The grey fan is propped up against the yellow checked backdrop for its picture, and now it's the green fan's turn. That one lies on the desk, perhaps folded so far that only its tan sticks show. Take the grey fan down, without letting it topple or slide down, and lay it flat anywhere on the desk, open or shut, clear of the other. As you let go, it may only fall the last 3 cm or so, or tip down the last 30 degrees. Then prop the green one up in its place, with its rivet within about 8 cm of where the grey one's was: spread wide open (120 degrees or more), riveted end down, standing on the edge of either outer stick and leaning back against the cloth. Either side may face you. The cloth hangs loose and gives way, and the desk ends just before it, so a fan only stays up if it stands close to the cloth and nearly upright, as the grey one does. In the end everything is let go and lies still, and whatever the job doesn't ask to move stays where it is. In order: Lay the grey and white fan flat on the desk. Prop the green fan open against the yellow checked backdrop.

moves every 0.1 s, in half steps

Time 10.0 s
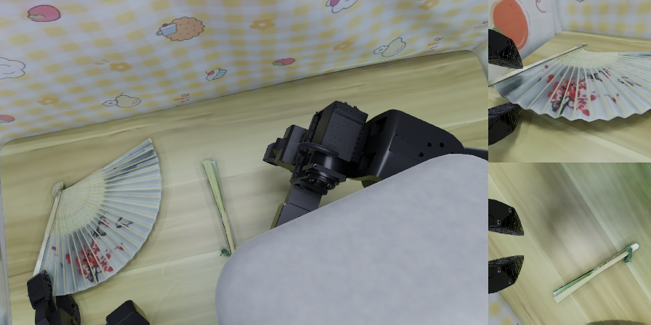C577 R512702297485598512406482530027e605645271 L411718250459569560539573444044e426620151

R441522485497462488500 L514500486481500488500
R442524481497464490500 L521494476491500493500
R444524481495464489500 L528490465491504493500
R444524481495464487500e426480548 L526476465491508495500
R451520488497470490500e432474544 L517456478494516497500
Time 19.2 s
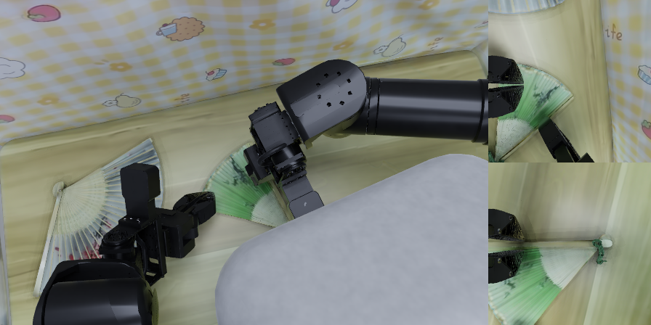C577 R508723297499600500410499456011e586633291 L482716288541574553591465479000e461658177

R504502500
R504502500
hold
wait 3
R502502500500500498490 L503514490500500498490
L504528480
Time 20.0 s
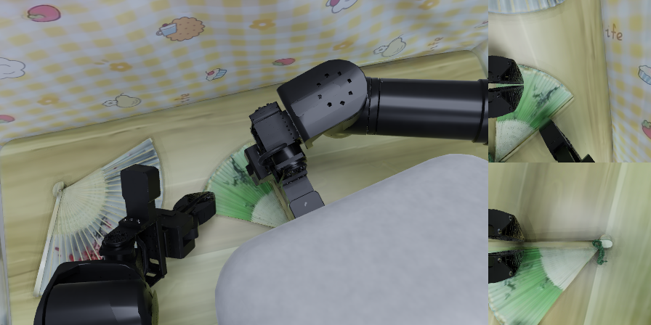C577 R508723297500600500410500457010e586633291 L482718287541574554591465479000e460658176

R500502500500500500491 L505538472
R500502500500500500491 L507534477e479486477
R500502498500500500491 L506530487e469490486
L499528490
R515500506500516500491 L501518494
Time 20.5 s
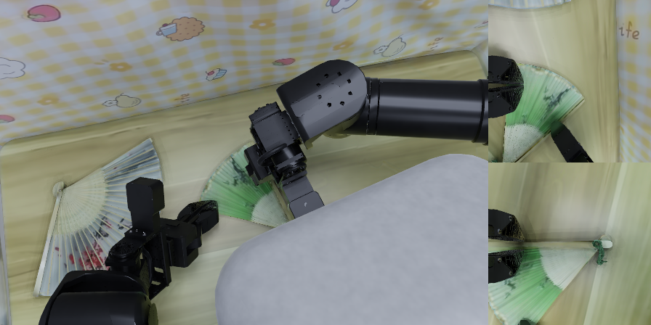C577 R508723297499600500409500458010e587633290 L483724285542573554591464478000e457656173

R529500511500530500491 L499514490
R539502513500536498491 L499512488e472496497
R539502509500536498491 L499512488e466494498
R538502504498536500491 L497512488
R538502501498536500491 L499512490
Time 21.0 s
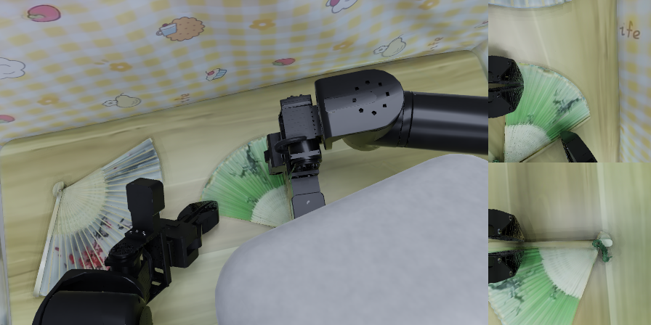C577 R517723300500600500401500490010e598635285 L483724285542573554591464478000e453655172

R539502497498536500491 L499512490
R537500494500536500491 L499512490e478496499
R535500492500536500491 L499510492e472496499
R535500490498534500491 L497510490
R534500488498534500491 L499510490
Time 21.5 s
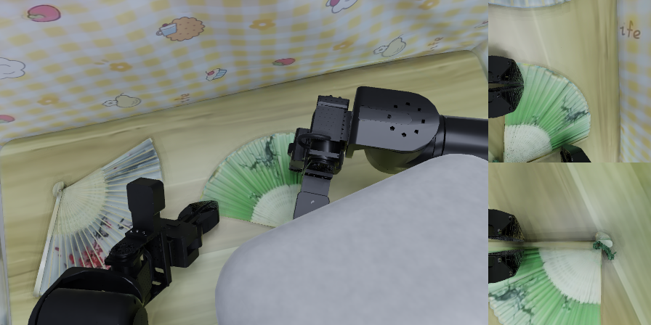C577 R527723299500600500403500523010e607638278 L483724285542573554591464478000e449655173

R534500486500536500491 L499510492
R532500484500536502491 L499510492
R530500481498534502491 L499510492e478494499
R529500479498534500491 L499510490e474494499
R529500477498536500491 L497510490
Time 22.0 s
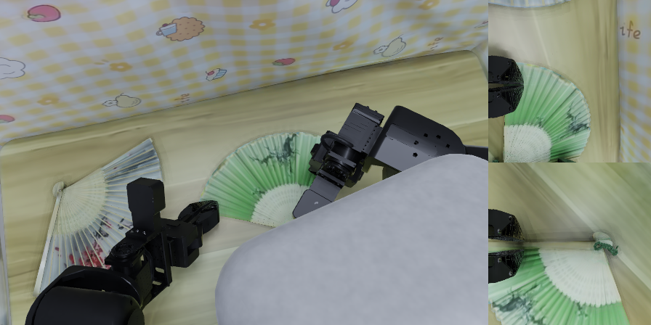C577 R535723296500600500416500554010e614640270 L483724285542573554591464479000e446654173

R527500475500536502491 L497510490
R525500473500534502491 L499510492
R512500481498520500491 L499510492
R510500481498518500491 L499510492e484496500
R513500479498522500491 L499510492e482494500
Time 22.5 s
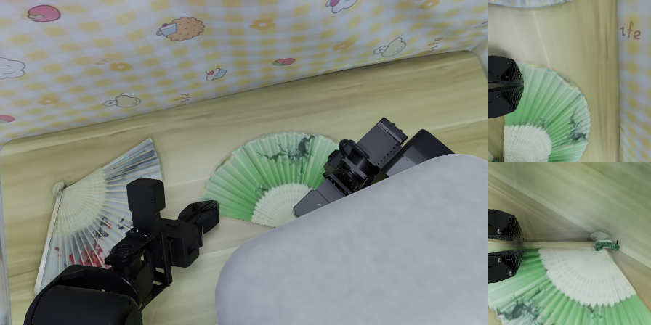C577 R541723292500600501432500573010e617642264 L483724285542573554591464479000e445654173

R511500479498520502491 L497510490
R506500487498512502491 L497510490
R504500486498510500491 L497510490
R506500487498510500491 L497510490
R504500486500510502491 L499510490
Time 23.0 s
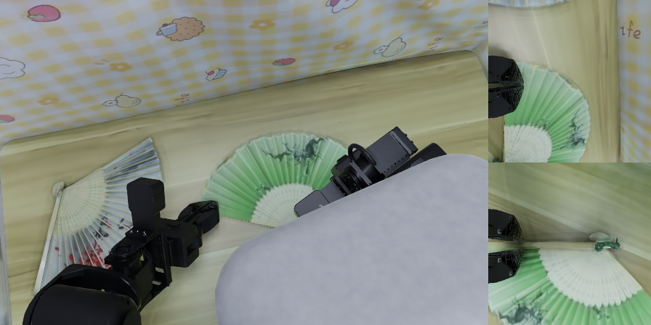C577 R543723289500600501442500581010e618643261 L483724285542573554591464478000e444654173

R504500486500510502491 L499510490
R503500488498510500491e500498504 L497510490e486496500
R503500488498510500491e497498506 L497510490e484496500
R501500490498508500491 L497510490
R499500494 L499510492
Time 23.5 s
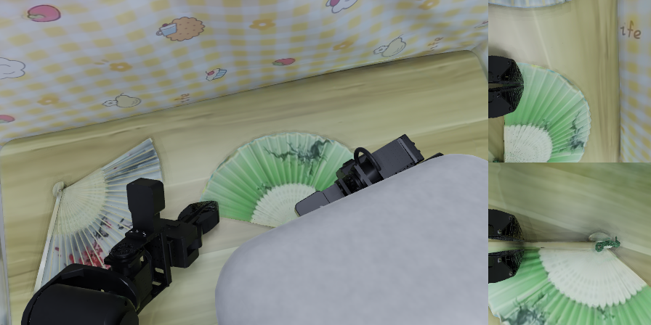C577 R544723287500600500449500586010e618643261 L483724285542573554591464479000e442653173

R496500496 L499510492
R496500498 L499508492
R496500498 L499508492
R496500498 L499510492
R496500498 L499510492
L499508492
L499508492
L499508492
L499508492
L499508492
L499508492
L499508492
L486484482
L471458472
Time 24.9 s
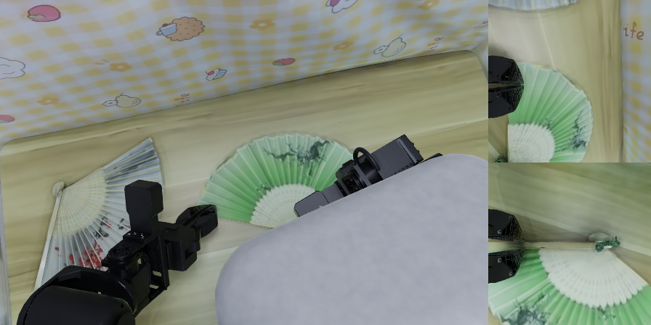C577 R544723286500600500449500586010e618643261 L481722282542574552591464479000e442652172

L474458483
R496478514510494501491 L472452483
R493458527522490501491 L470442468
R489456541528490501491 L460440465
R489468541526492501491 L460444465
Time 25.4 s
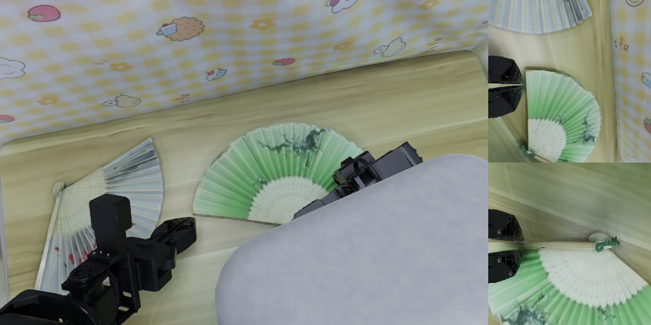C577 R542717291500599514444489582010e618642262 L473710274542574553591464479000e439646164

R494478532520494500491 L471462476
R494478534520494498491e498492518 L473462477502498500540
R493472541526494499491e494492517 L470450468502500500540
R492476535522494501491 L475462475500500500540
R490476533524494499491 L487482490500500500524
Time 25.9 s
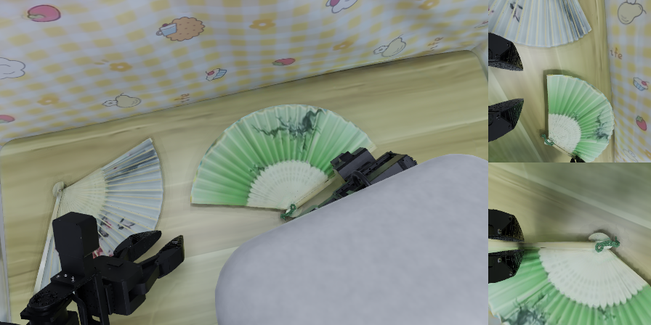C577 R541713298500596529440476576010e618641264 L466701268541574553591464480038e438639158

R486468549532494500491 L500492500502500500511e486488496
R486468551534494498491 L504494500e484488496
R488468553536494498491
R486472549536494498491 L504498500
R488474549537494496491 L502496502
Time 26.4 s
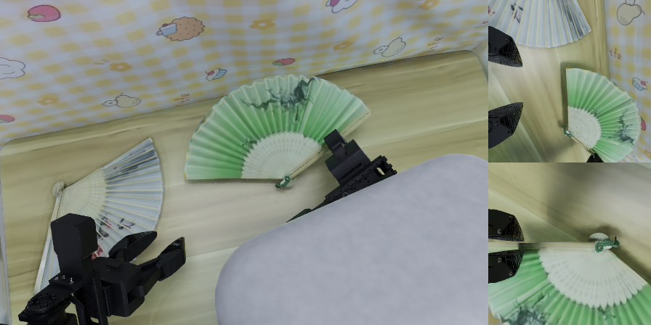C577 R538705310498582558435455561010e615643264 L466701268541574553591465479049e436637157

R489478545537494496491 L502496502
R488478547537496496491
R489482545537498496491
R489482545538496499491e483526474 Le486494500
R491488543539496497491e481528472 Le484492500
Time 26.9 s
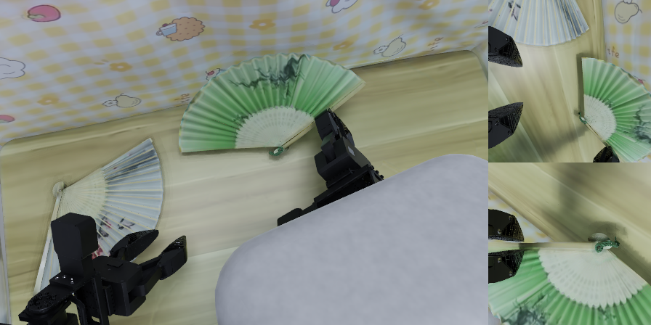C577 R534700323497555583431439538010e610649261 L467700268541574553591464479049e435636157

R495492542537500496491 L496504498
R497494528522502499491
R497494524520500498491
R494488530524500501491
R497496526522500499491
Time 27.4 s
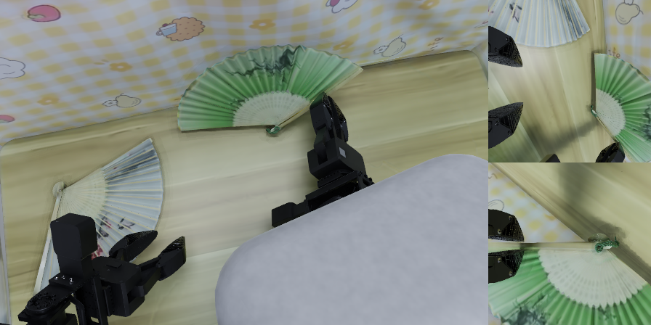C577 R532699330497535593429433523010e604653258 L466700268541574553591465479049e434636157

R497494522518500500491
R500496518516502500491
R498494516516502500491 Le486492502
R498496514514500500491 Le484492502
R500494514514500500491e486514478
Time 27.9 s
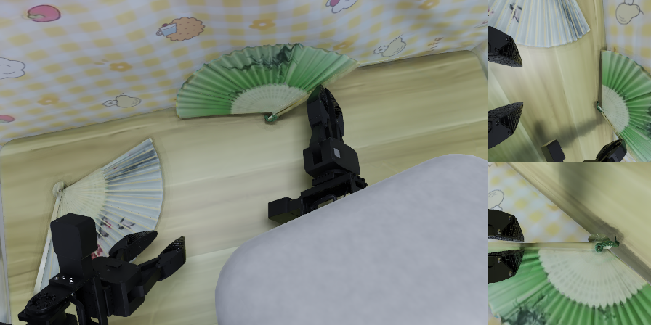C577 R531699333497524597429431515010e599656256 L466701268541574553591465479049e432635157

R500496514514500500491e485516474
R501500510514502500491
R503498508508502501491
R502494504
R504492504
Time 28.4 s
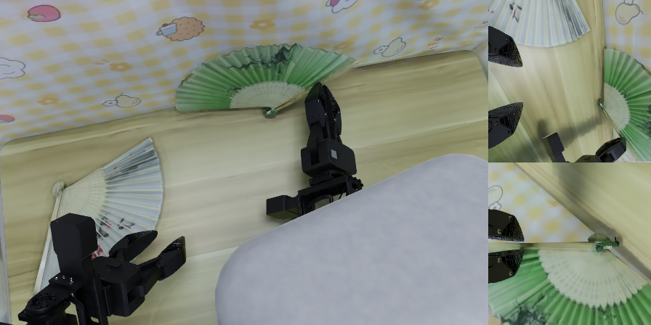C577 R530699334497517599429430510010e596659252 L466700268541574553591465479049e432635157

R504492504
R502492504
R502492504
R502494504
R502496502
hold
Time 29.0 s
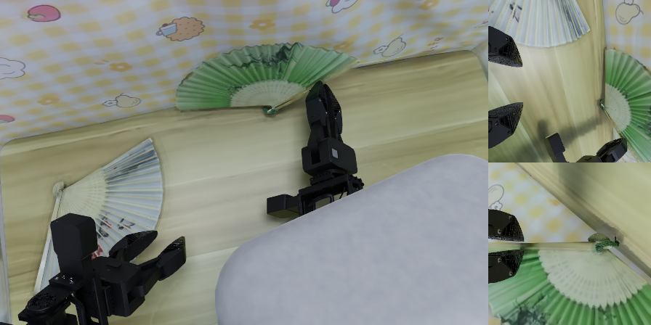C577 R531699335497516599429430509010e596658253 L466700268541574553591465479049e432635157

hold
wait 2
R498502518500488502491
R496506532498478504491
R501504522498484502491
R494504515498486500491e526488501
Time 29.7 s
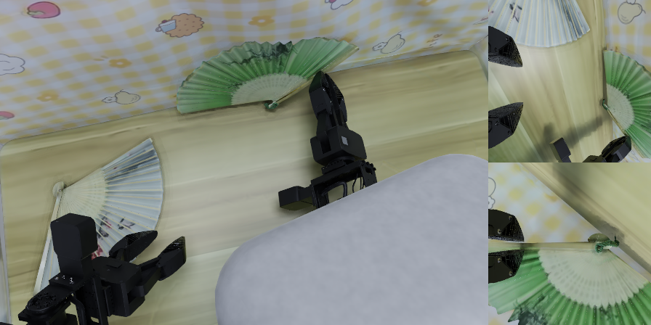C577 R530699340486517598430429502010e602655257 L466700268541574553591465479049e432635157

R490510517496484502491e526488499
R504510519496490502491
R501504508498494500491
R497506506496496500491
R495512505
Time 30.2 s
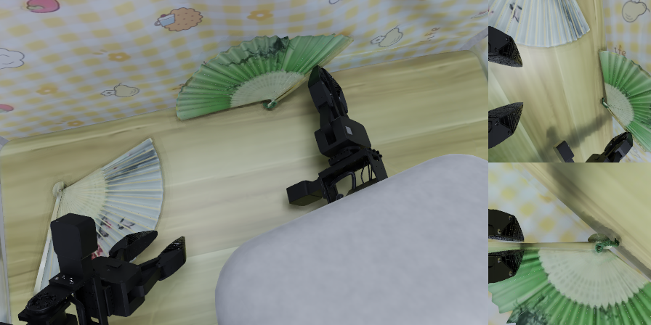C577 R530701343479519596431428499010e606652258 L466700268541574553591465479049e432635157

R497510508496498498491
R497512506494498497491
R499510506492500499491
R498510504492500499491
R497508506492500497491
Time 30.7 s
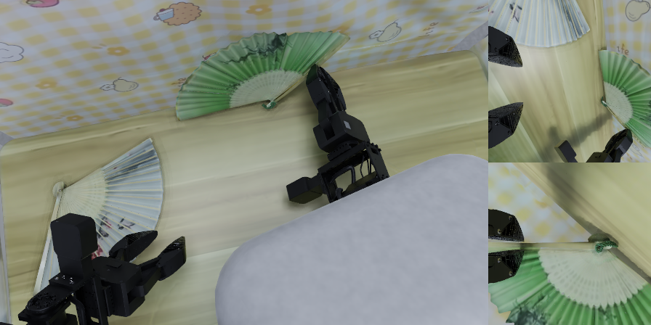C577 R529703344478524595430429502010e607651259 L466700268541574553591465479049e432635157

R500506504
hold
R500504498
R500504498
hold
hold
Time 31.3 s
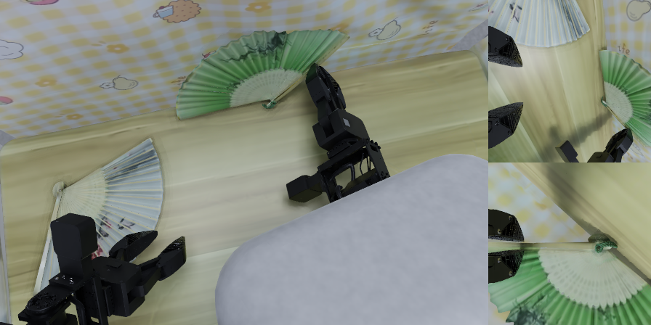C577 R529703345479526594429430503010e607651260 L466700268541574553591465479049e432635157

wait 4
R500502498500500500515
R500502498500500500515
R500500498500500500512
R500500496500500500505
R502494482
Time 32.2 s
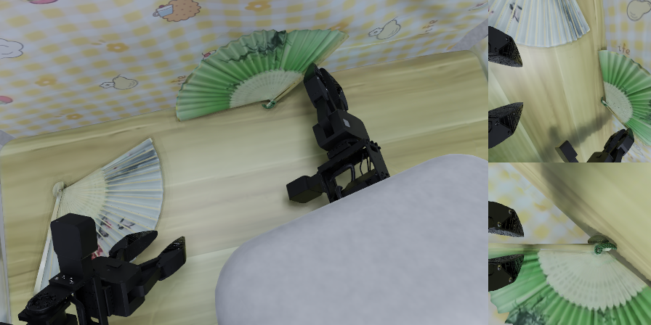C577 R530703344479526594429430504024e607651259 L466700268541574553591465479049e432635157

R506490466
R509484455500500502527
R511480455500500500527
R509480461500500500520
R509466461500500502507
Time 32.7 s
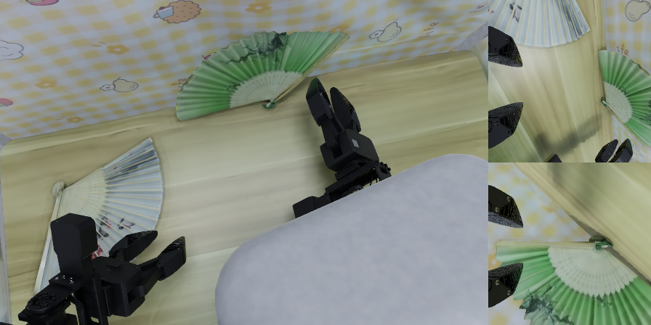C577 R532698334479526594429430504050e612650257 L466700268541574553591465479049e432635157

R509448455
R505464472
R499490492
hold
hold
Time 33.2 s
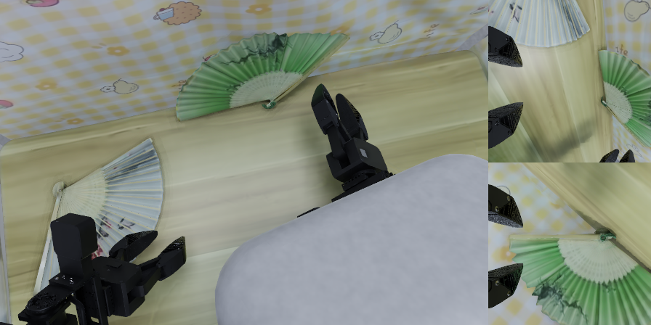C577 R533693330479526594429429504050e615648255 L466700268541574553591465479049e432635157

hold
hold
hold
hold
hold
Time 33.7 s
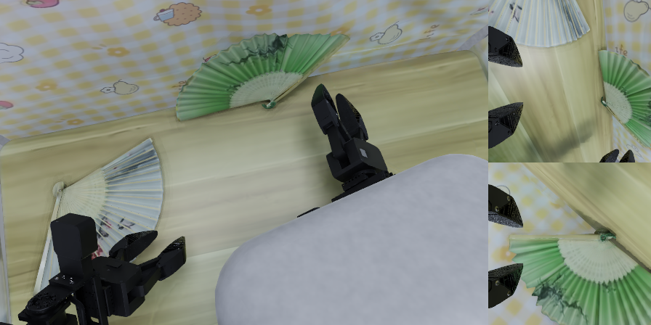C577 R533693330479526594429429504050e615648255 L466700268541574553591465479049e432635157

hold
hold
hold
hold
hold
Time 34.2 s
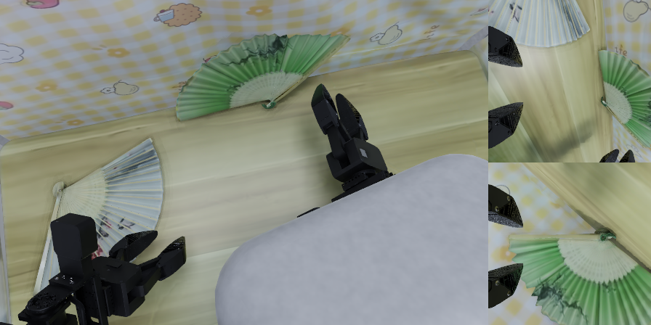C577 R533693330479526594429429504050e615648255 L466700268541574553591465479049e432635157

done
